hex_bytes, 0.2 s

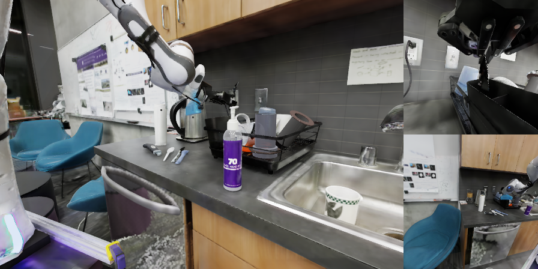R 127 34 814, 89 38 26, 33 -13 -94, 13. Camera 240, -1 19 98, 100 3 0

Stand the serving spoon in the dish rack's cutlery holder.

79E807826800800800FE8
